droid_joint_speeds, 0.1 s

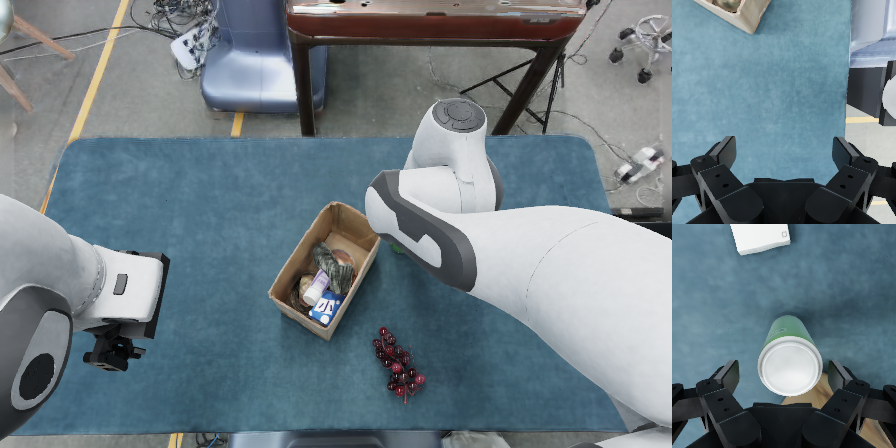R joints 3 19 6 -119 -2 138 55, 581 -165 142, 0 1 -100, -100 1 0, 80. L joints 0 -40 0 -153 1 112 45, 331 256 313, -2 1 -100, -100 0 2, 85. Camera 245 -16 875, 39 0 -92, 3 -100 1

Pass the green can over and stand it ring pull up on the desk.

[0.00, 0.04, 0.00, -0.01, 0.00, 0.04, 0.00, 0.06, 0.00, 0.00, 0.00, 0.00, 0.00, 0.00, 0.00, 0.00]
